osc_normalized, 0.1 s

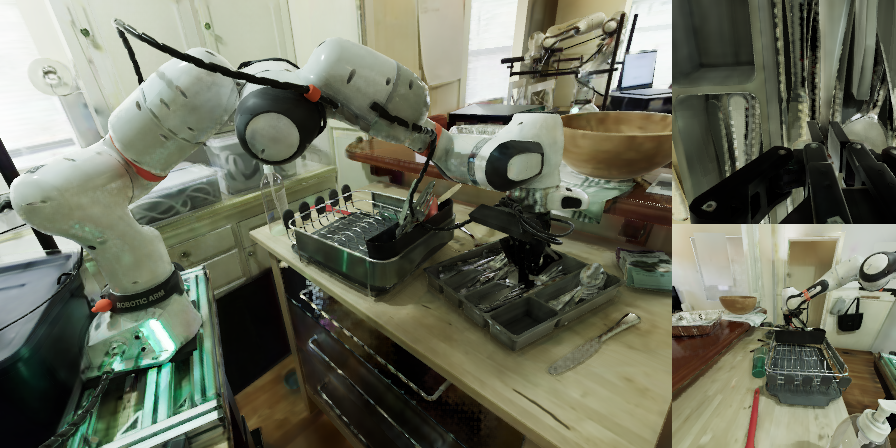R 731 -241 37, -1 -11 -99, 2 99 -11, 9. Camera 178 -643 496, 30 85 -43, 92 -38 -11

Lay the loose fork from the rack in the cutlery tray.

[-0.002, 0.001, -0.019, 0.000, 0.000, 0.000, 1.00]
